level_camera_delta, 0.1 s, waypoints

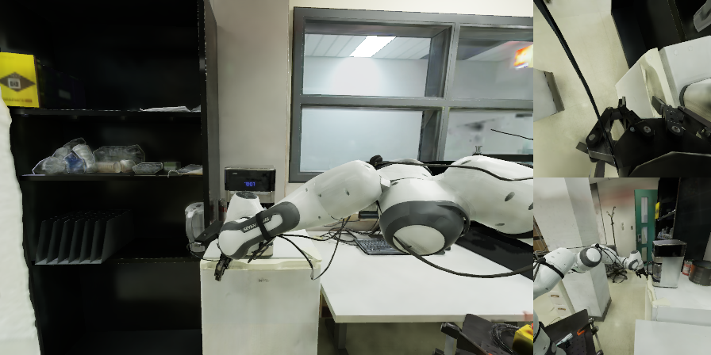R -159 459 734, -29 93 24, 26 -17 95, 61. Camera 443, 0 14 99, 100 -1 0

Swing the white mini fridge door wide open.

R506505482501495500499
